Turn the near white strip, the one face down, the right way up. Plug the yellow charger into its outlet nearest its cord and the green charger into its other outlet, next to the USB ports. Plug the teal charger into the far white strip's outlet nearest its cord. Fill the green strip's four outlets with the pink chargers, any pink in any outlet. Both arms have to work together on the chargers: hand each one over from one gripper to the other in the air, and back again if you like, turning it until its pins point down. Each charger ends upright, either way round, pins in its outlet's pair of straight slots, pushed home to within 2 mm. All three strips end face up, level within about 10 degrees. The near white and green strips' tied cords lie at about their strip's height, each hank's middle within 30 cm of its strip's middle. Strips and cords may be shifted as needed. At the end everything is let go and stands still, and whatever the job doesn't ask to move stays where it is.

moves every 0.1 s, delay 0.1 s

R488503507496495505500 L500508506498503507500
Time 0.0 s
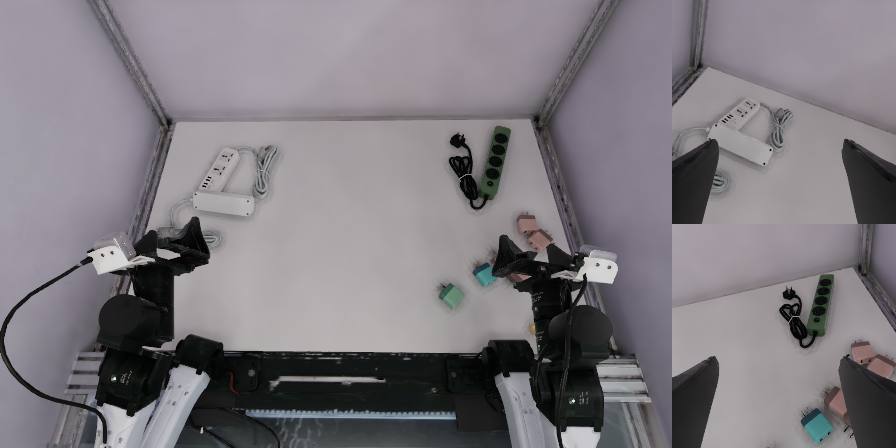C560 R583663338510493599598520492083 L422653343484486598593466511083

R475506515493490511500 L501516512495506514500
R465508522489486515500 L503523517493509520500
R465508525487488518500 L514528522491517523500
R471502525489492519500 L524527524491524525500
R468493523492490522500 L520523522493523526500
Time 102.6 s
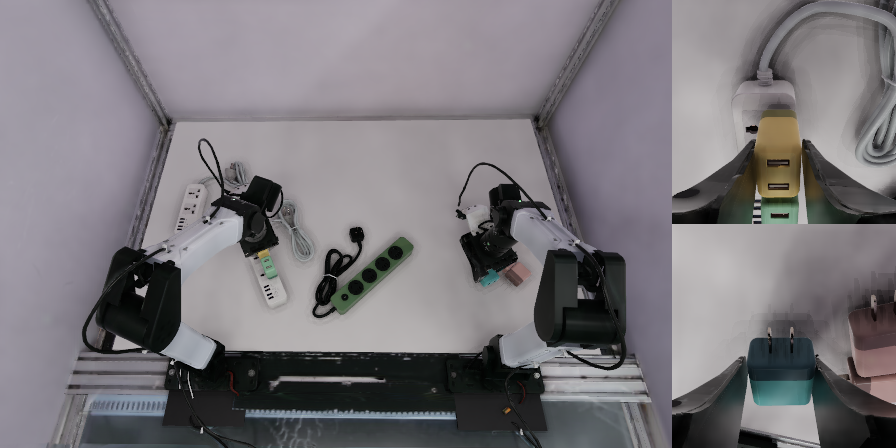C560 R584729351491599510591504540041 L448723364483592536591501542026

R496461502493518502490 L498515488494501501490
R489464502492520503490 L497520482491501501490
R482469499489522503490 L495524476488501502490
R471469502487526504490 L494526472486501503490
R463470507488527504490 L494526469484501503490
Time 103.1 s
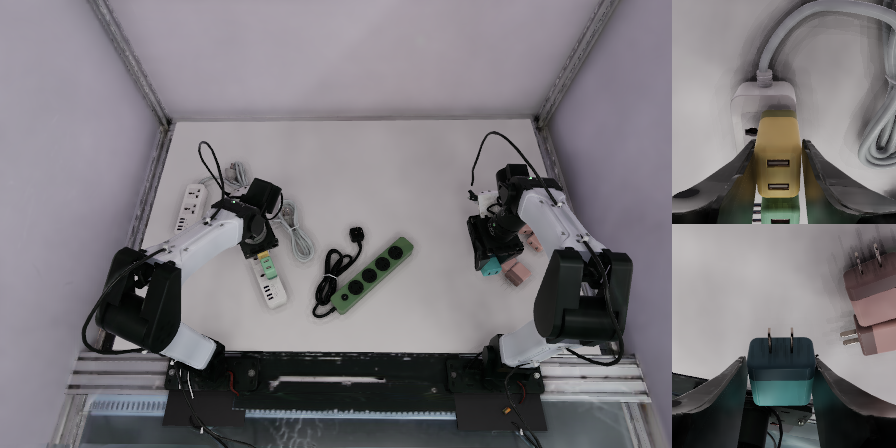C560 R581717352489599504598510518041 L447724364483592536591501542026

R468479504491521503490 L494526469484501503490
R480486501493515502490 L493526468484501503490
R491490501496510500490 L493527467483501503490
R496491504499506499490 L493526468483501503490
R497491506501504499490 L494525468484501503490
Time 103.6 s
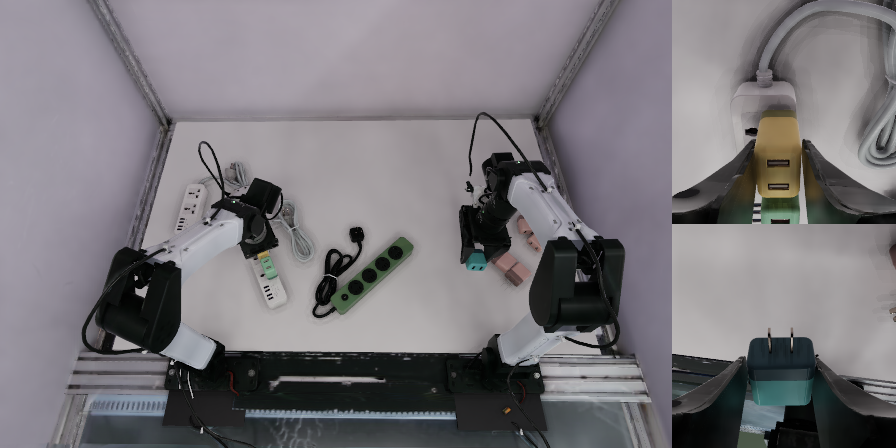C560 R573713352486599497599514499041 L447724364483592536591501542026

R497491507 L495520476487501502490
R498491507 L497516482490501501490
R498493507 L498513487493501501490
R499496504 L498511489494501501490
L498510490495501501490
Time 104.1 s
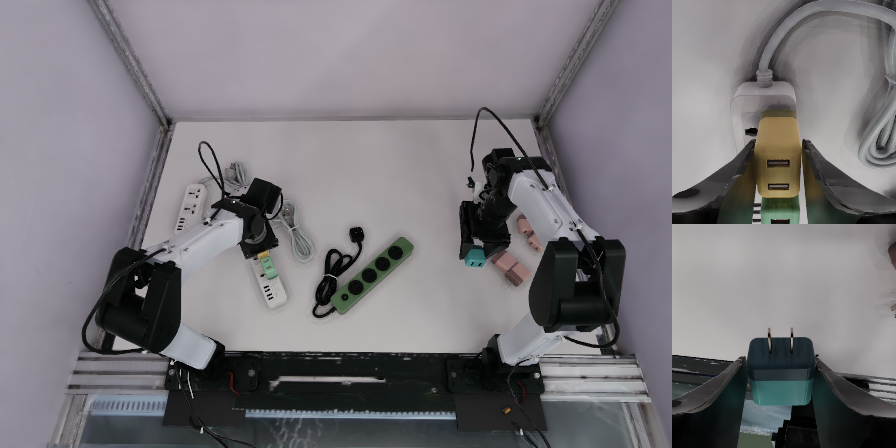C560 R572710354486599499599514496041 L447724364483592536591501542026

L499508493496501501490
L500506495497501500490
L500504497498501500490
L500502499499501500490
L501500502500501500490
L501499503501501500490
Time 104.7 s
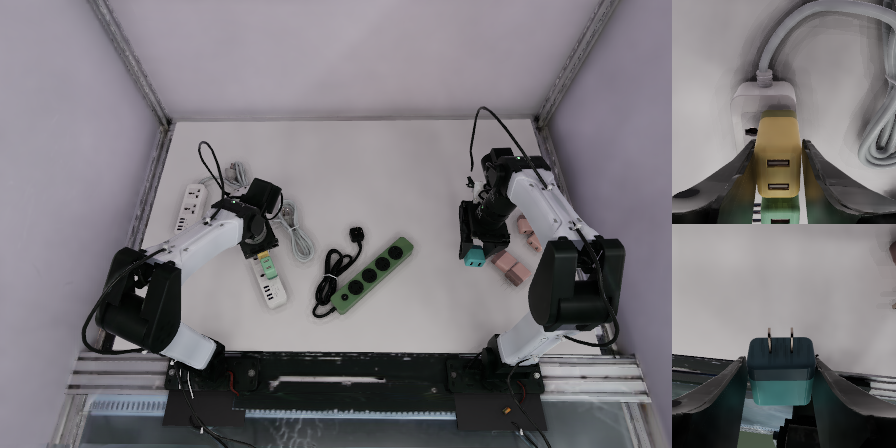C560 R572710353486599498599514496041 L447724364483592536591501542026

L501499503
L501500502
L501500502
L501500502
L501500502
L501500502
L501499502
L501499502
R485497503497506501490 L501500502501501500540
R471494505494513503490 L501500502501501500540
R469493505494514503490 L501500502501501500537
R464493502491518504490
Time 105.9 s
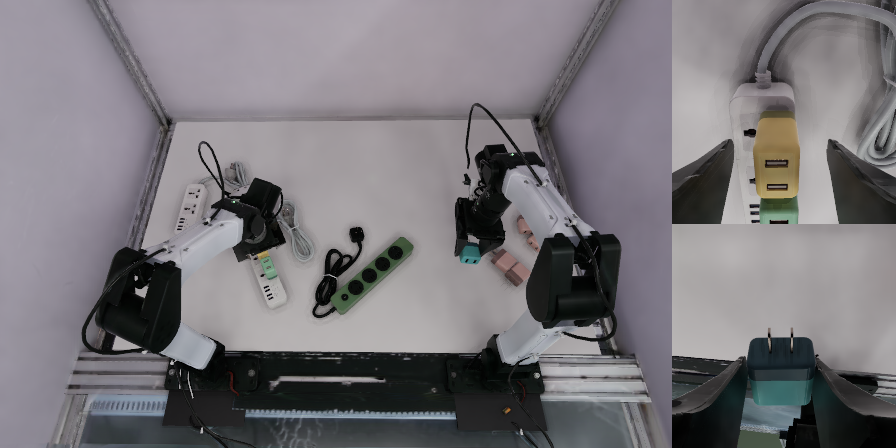C560 R568710355486599497599513492041 L448724364483592536591500542063

R461491500490522504490
R466491499490519504490
R463491499490520505490 L501485500502501495500
R462491498489522505490 L501470500503502489500
R465491499490521505490 L501464500504502487500
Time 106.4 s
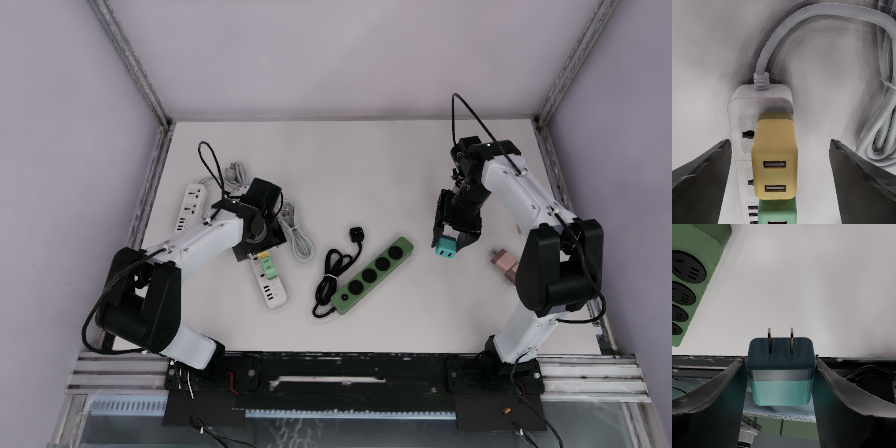C560 R556707358483598493595515473041 L448724365484592537591499541065

R459490500489522505490 L506452500506503483500
R457489500488523506490 L513447500507504480500
R463490500489520505490 L515455500505505483500
R461490500488521505490 L522458498505505481500
R459489500487523505490 L529461496505505480500
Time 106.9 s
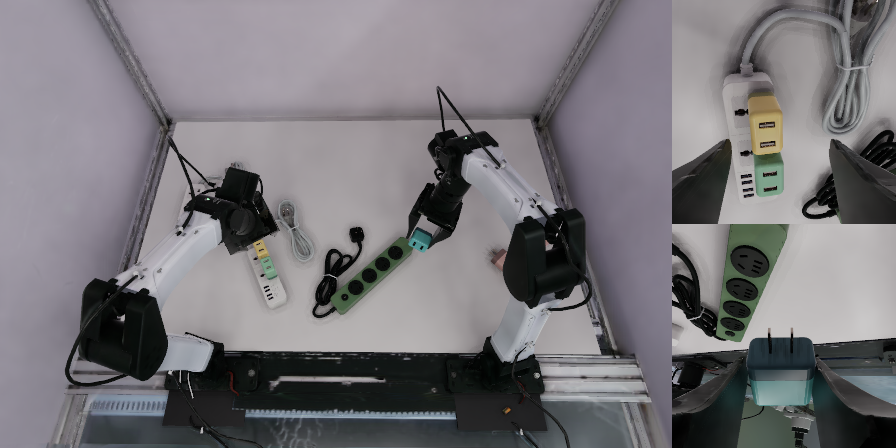C560 R541704360477597489586515452041 L449710366499590544589481540065

R465490499489520505490 L527467496504504482500
R462490499489521505490 L535465497506503481500
R462489500488522505490 L542464499507503480500
R465490502489520505490 L542467499507503481500
R461490502488521505490 L547464501509503479500
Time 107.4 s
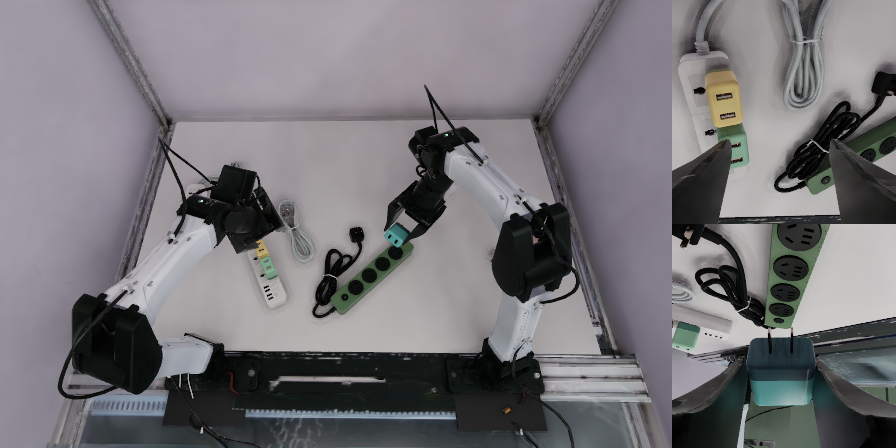C560 R528702362471595487573513434041 L457704364514588546587466537065

R460490501487522505490 L549462503510502477500
R463490502489520505490 L546463504510502478500
R461489503489520505490 L548463503510502477500
R463489504489520505490 L546465503509502478500
R464489506490520506490 L544467501508502479500
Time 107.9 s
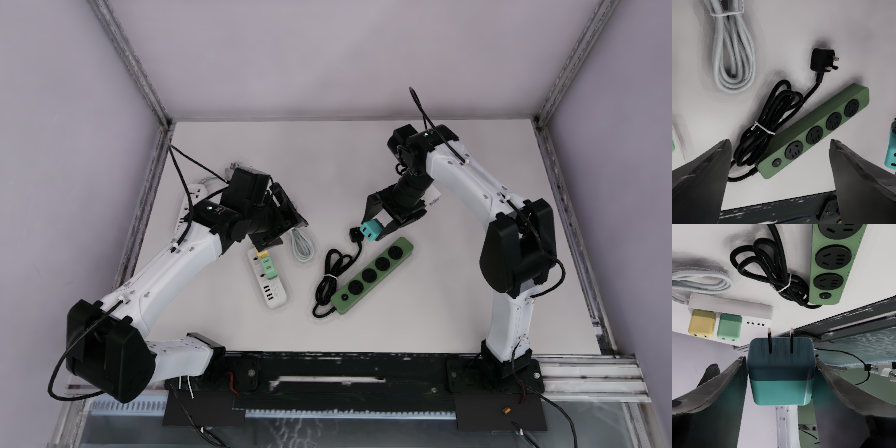C560 R515699363465592484558508419041 L471697364531580552579448532065

R473492504492515505490 L533473500506502483500
R477493503493513505490 L528476500505502484500
R479493504494512505490 L525477500505502486500
R479493504494511505490 L525477498505502486500
R480493503494509504490 L525477497505503487500
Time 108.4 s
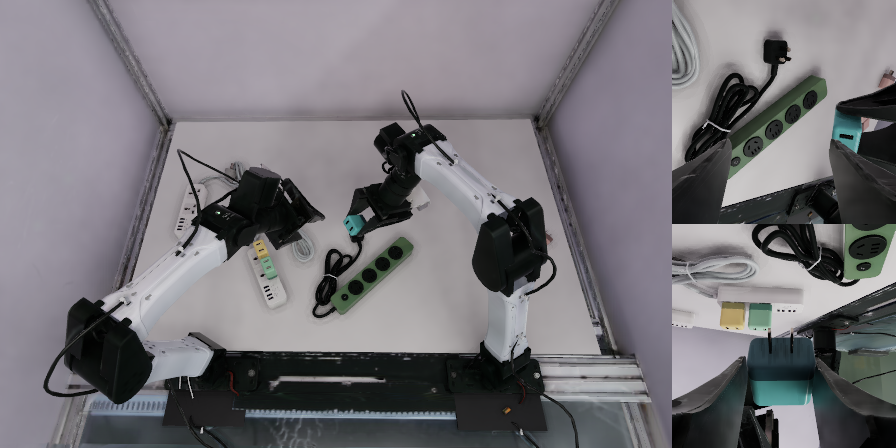C560 R506697364460590484544504410041 L481693364541573555572437530065

R482494503495508504490 L521479498505503488500
R485495502496507504490 L519479498505502489500
R487495501496506504490 L518480498505503490500
R487495501496506504490 L518480497505503490500
R486494501496506504490 L517480498505503490500
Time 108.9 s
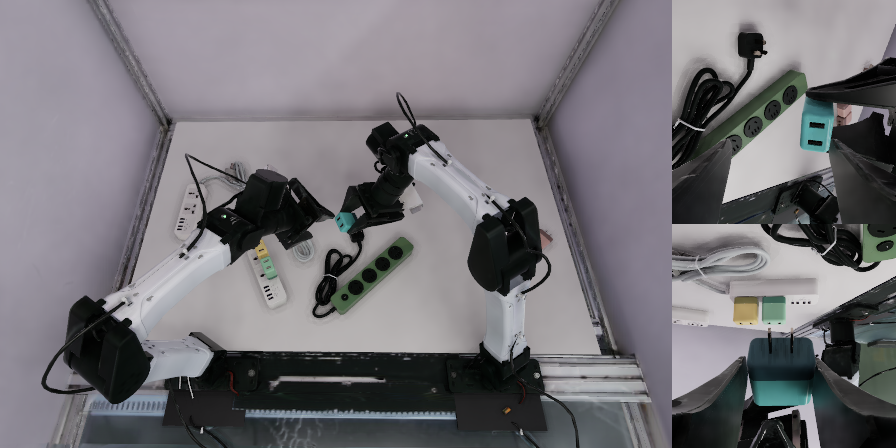C560 R502696365458590484537501407041 L486691364546568557568432528065

R488495501496504504490 L513481498504502491500
R491496501497503504490 L511482498504502492500
R494497500497502504490 L509483498503502493500
R495497499498502504490 L508484497503503494500
R495497499498501504490 L507485497503503494500
